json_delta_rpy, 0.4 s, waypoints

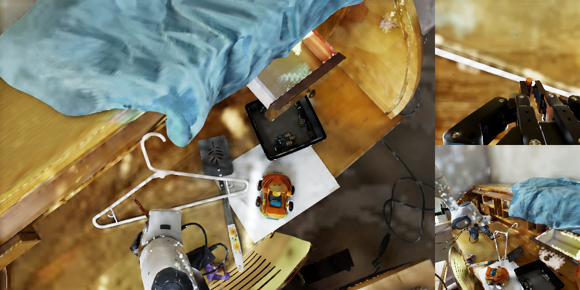R 474 331 51, 41 13 -90, -33 94 -1, 6. Camera 401 183 968, 21 -8 -97, -36 -93 0

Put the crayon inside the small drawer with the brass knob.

{"arm": {"position": {"x": -3.0, "y": -110.9, "z": 88.3}, "rotation": {"roll": 5.0, "pitch": 2.1, "yaw": 6.2}, "grip": 0.00}}
